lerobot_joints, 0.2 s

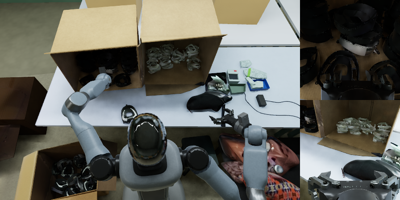R joints -128 51 109 123 50 -34 -51, 306 -451 259, 76 30 -57, 38 -92 3, 103. L joints 140 64 -74 -58 -142 15 -23, 804 279 101, 67 7 -74, 11 -99 0, 59. Camera -189 -1 1303, 52 -4 -85, -11 -99 -2
{"right_j1.pos": -127.5, "right_j2.pos": 50.9, "right_j3.pos": 109.4, "right_j4.pos": 122.8, "right_j5.pos": 50.0, "right_j6.pos": -34.3, "right_j7.pos": -50.7, "right_grip.pos": 100, "left_j1.pos": 140.0, "left_j2.pos": 63.8, "left_j3.pos": -74.3, "left_j4.pos": -57.6, "left_j5.pos": -142.1, "left_j6.pos": 14.7, "left_j7.pos": -23.4, "left_grip.pos": 57}

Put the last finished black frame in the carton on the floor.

{"right_j1.pos": -127.5, "right_j2.pos": 50.9, "right_j3.pos": 109.4, "right_j4.pos": 122.8, "right_j5.pos": 50.0, "right_j6.pos": -34.3, "right_j7.pos": -50.7, "right_grip.pos": 100, "left_j1.pos": 138.6, "left_j2.pos": 63.2, "left_j3.pos": -73.1, "left_j4.pos": -60.7, "left_j5.pos": -139.6, "left_j6.pos": 14.5, "left_j7.pos": -21.5, "left_grip.pos": 58}
